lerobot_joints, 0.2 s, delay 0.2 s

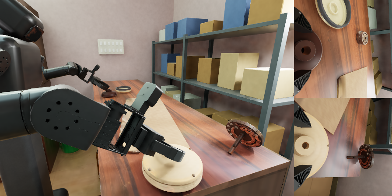R joints 18 -71 -21 -105 -67 37 10, 521 -471 81, 79 20 -58, 25 -97 0, 78. L joints 32 57 43 -108 48 42 -29, 451 527 67, 79 -22 -58, -27 -96 0, 78. Camera 313 -832 352, 33 91 -27, 94 -34 -1
{"right_j1.pos": 17.6, "right_j2.pos": -71.3, "right_j3.pos": -20.8, "right_j4.pos": -105.0, "right_j5.pos": -67.5, "right_j6.pos": 37.5, "right_j7.pos": 9.7, "right_grip.pos": 82, "left_j1.pos": 31.5, "left_j2.pos": 57.4, "left_j3.pos": 43.3, "left_j4.pos": -108.1, "left_j5.pos": 48.4, "left_j6.pos": 42.1, "left_j7.pos": -28.6, "left_grip.pos": 82}

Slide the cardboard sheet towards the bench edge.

{"right_j1.pos": 28.5, "right_j2.pos": -70.7, "right_j3.pos": -35.2, "right_j4.pos": -112.7, "right_j5.pos": -53.6, "right_j6.pos": 38.5, "right_j7.pos": 20.7, "right_grip.pos": 42, "left_j1.pos": 35.4, "left_j2.pos": 62.1, "left_j3.pos": 47.6, "left_j4.pos": -110.1, "left_j5.pos": 41.8, "left_j6.pos": 36.4, "left_j7.pos": -35.6, "left_grip.pos": 43}
